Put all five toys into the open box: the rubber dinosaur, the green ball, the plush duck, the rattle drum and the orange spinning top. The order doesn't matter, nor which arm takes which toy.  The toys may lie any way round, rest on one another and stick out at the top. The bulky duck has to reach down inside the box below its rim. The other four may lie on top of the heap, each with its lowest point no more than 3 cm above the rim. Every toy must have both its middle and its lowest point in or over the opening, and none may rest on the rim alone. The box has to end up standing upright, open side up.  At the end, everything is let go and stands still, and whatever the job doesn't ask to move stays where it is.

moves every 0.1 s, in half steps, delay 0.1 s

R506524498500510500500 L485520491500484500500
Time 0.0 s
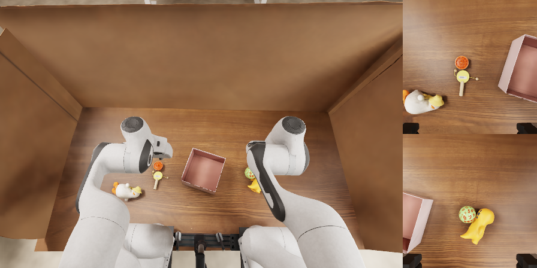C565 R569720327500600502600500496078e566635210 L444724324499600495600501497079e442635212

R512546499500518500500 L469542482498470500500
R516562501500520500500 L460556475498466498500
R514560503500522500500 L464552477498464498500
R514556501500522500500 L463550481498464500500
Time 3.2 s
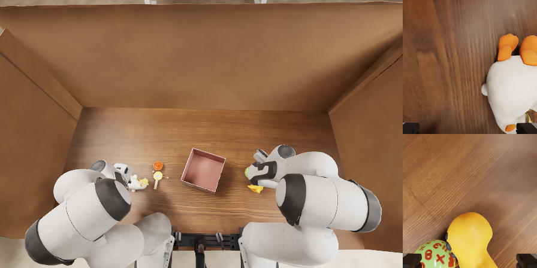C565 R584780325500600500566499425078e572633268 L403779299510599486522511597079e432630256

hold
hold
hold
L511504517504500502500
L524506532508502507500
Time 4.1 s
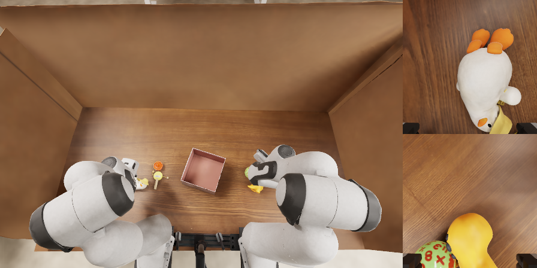C565 R584780325500600500566499425078e572633268 L410781308504600494524505597079e432632264

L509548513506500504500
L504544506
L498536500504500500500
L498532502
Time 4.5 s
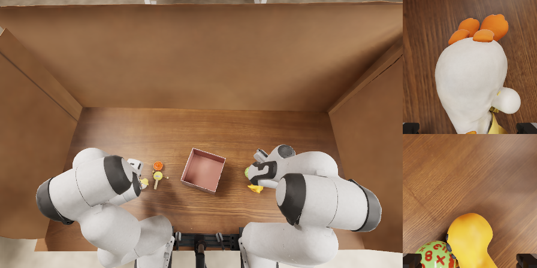C565 R584780325500600500566499425078e572633268 L412790310501600497524503597079e427637277

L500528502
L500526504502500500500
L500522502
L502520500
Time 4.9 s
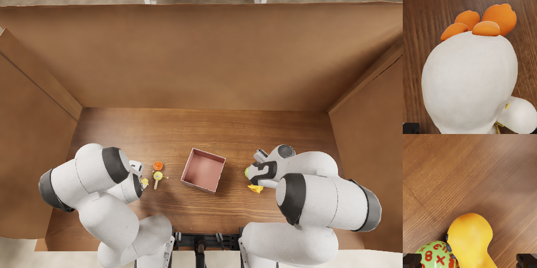C565 R584780325500600500566499425078e572633268 L411796310501600499524501597079e423642285

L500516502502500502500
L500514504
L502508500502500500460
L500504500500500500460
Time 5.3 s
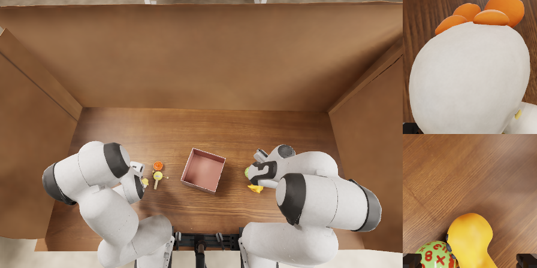C565 R584780325500600500566499425078e572633268 L411799310500600500524500597070e422645289

L500500500500500500460
L502500500500500500460
L500500500500498500460
L500500500500498500460
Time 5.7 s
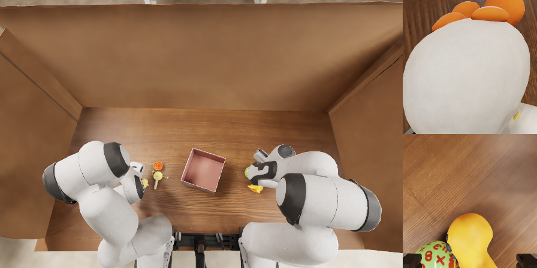C565 R584780325500600500566499425078e572633268 L411799310500600500524500597053e422645289

L502486500
L502470500
L510450501498500498490
L516440501494500498490
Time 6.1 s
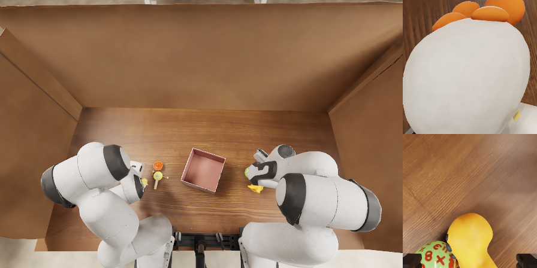C565 R584780325500600500566499425078e572633268 L412794311500600500524500597053e425641282

L526436504492500497490
L534434505490500497490
L522462502494500498490
L504488498
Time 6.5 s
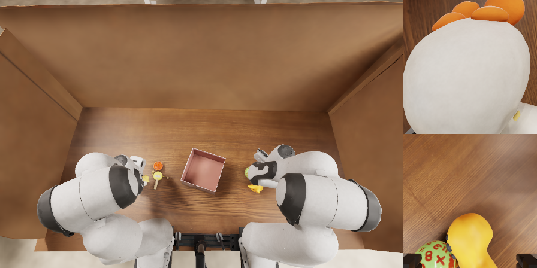C565 R584780325500600500566499425078e572633268 L417783312502600495525505597053e433633269

L494508496
L500504498
hold
hold
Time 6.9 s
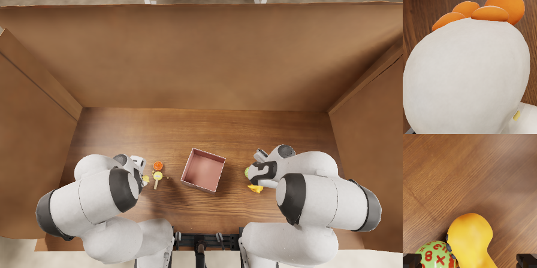C565 R584780325500600500566499425078e572633268 L417782311502600494525505597053e434632266

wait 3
L524492502496512498490
L550486504494524494490
L566478507495530492490
L564480505497530492490
L560482503497530492490
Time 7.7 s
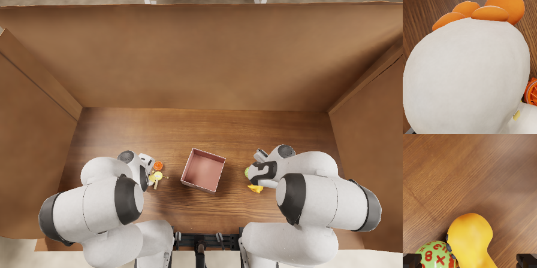C565 R584780325500600500566499425078e572633268 L427779312505599491542506591053e438631261

L562480503497532492490
L562480505499532492490
L562480507501530492490
L562480505503530492490
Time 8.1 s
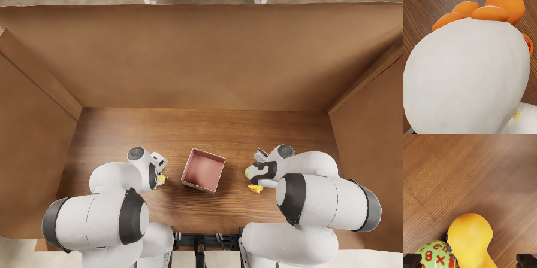C565 R584780325500600500566499425078e572633268 L441775313508599488563505578053e442629255

L562480505503530492490
L562480505503530492490
L562482505503530490490
L564482507501532490490
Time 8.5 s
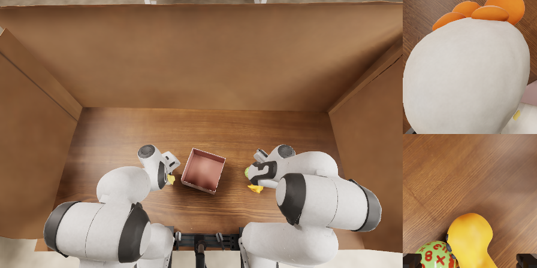C565 R584780325500600500566499425078e572633268 L454771314510599488579499561053e444629250

L564484507501532490490
L564486507501530490490
L564488505501530490490
L564490505501532490490
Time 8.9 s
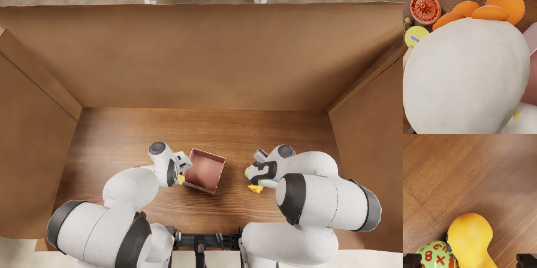C565 R584780325500600500566499425078e572633268 L468768315514598486591492540053e446629249

L566492509501532490490
L566496509501532490490
L566496509503532490490
L566498507503530490490
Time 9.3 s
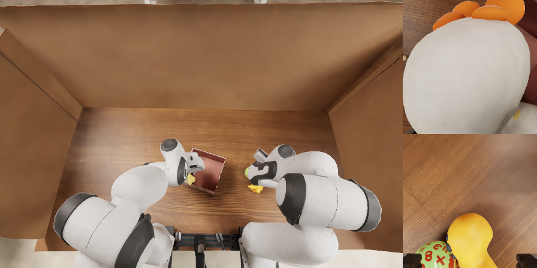C565 R584780325500600500566499425078e572633268 L482766316518597484598485516053e448629251

L566500507503530490490
L566504507501532488490
L566502509503532488490
L564508509503530488490
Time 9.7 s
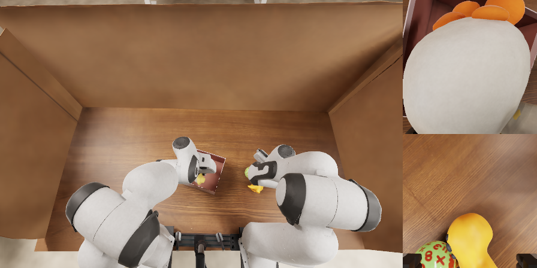C565 R584780325500600500566499425078e572633268 L496765317521596481597477492052e451630256

L564510509503530490490
L546532507503522492490
L531546508502514494490
L512554503502506498490
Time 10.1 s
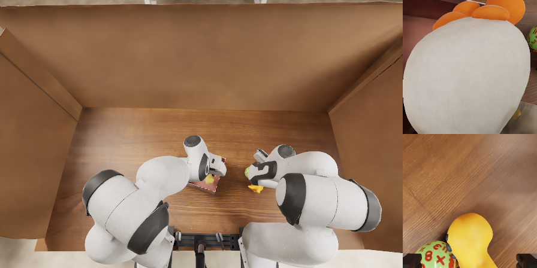C565 R584780325500600500566499425078e572633268 L507770317524595479591471472052e457633264

L506550504
L502544504
L500544504
L502540504
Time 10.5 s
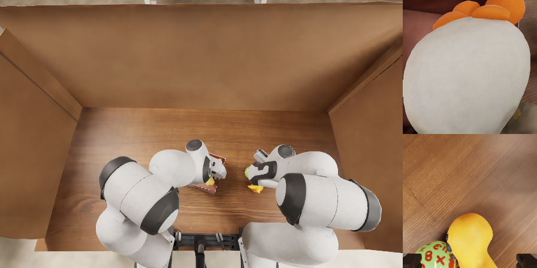C565 R584780325500600500566499425078e572633268 L508779317523595479591471471052e461636272

L502536504
L500532504
L500532504
L500530504
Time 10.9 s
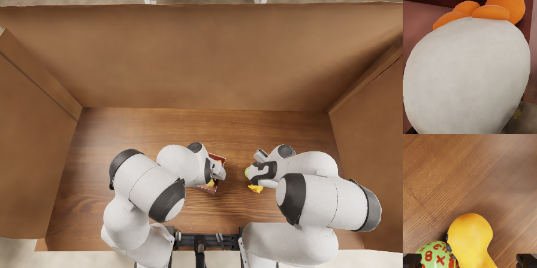C565 R584780325500600500566499425078e572633268 L508787317523595479591471471052e464640279

L502526504
L502516502
L502512502
L500514502
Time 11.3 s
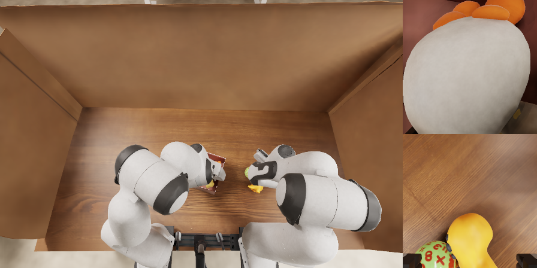C565 R584780325500600500566499425078e572633268 L508790317523595479591471471052e466643283

L500518504
L500518504
L502516504
L500512502
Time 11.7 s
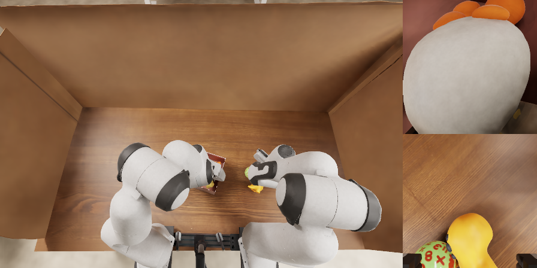C565 R584780325500600500566499425078e572633268 L508792318523595479591471471052e467644285

L500508502
L500504504
L500502504
hold
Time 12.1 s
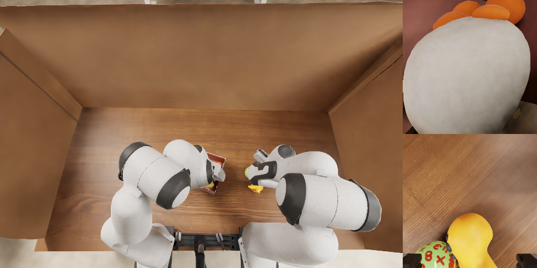C565 R584780325500600500566499425078e572633268 L508793318523595479591471471052e467645286

hold
hold
hold
hold
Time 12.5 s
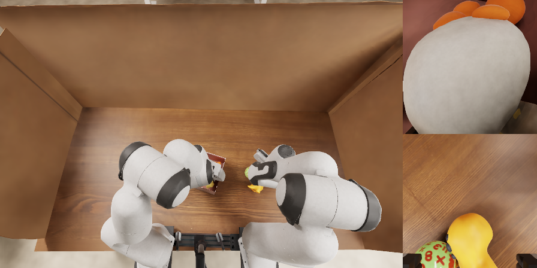C565 R584780325500600500566499425078e572634269 L508794318524595479591471471052e467645287

hold
R502516500 L500500500500500500514
R502532500 L500500500500500500514
R504544500 L500500500500500500514
R502542502
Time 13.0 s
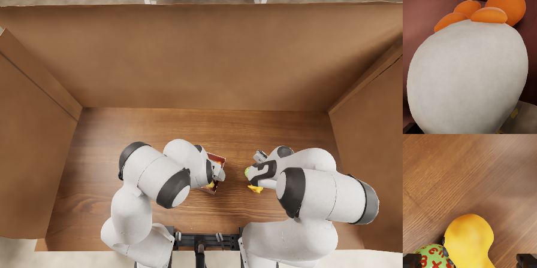C565 R585784325500600499566499425078e574635273 L508794318524595479591471471064e467645286

R502536502 L496476502
R500532502 L494452506
R502524502 L492428501
R500518502 L492424497
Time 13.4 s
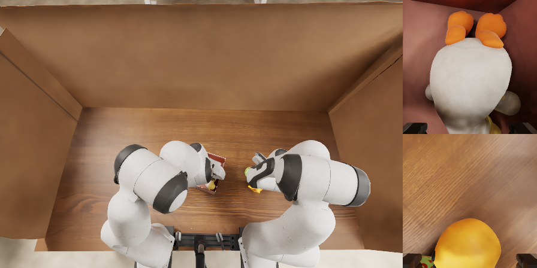C565 R585792325500600500566499425078e576640283 L508788319524595480591471471066e465642282

R500514502 L494434496
R500516502 L472448504502500502513
R502518502 L449460510504500504513
R500518500 L431482513504500506508
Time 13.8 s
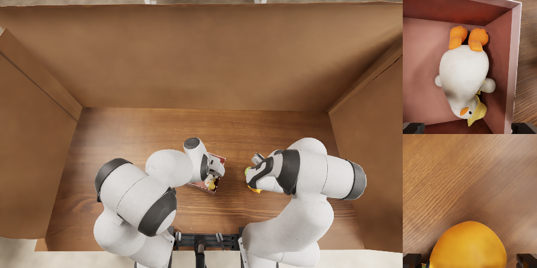C565 R585795325500600500566499425078e576643287 L504775320523595481591472471074e459635270

R500516500 L433496513503500508500
R500512500 L435508515503502508500
R502510502 L433508515506502506500
R500506502500502500460 L433506517506500506500
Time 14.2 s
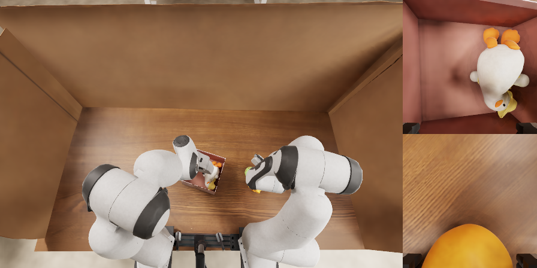C565 R585798325500600500566499425078e577646291 L490775324518597484593478469078e454633268

R500502502500502500460 L431506515506500506500
R500500500500500500460 L435506515506502506500
R500500500500500500460 L433506515506500506500
R500500500500500500460 L433510515506500506500
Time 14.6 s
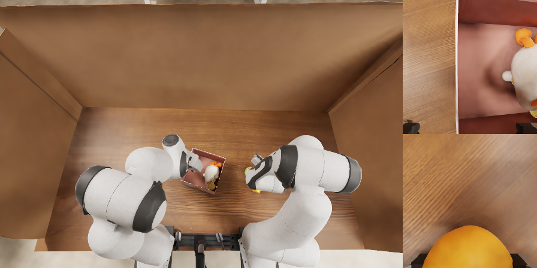C565 R585799325500600500566499425058e577646291 L476776328514598488593483468078e451633269

R500500500500500500460 L433512515506502506500
L435516517506502506500
L435516517506500506500
R506484496 L437516515506500506500
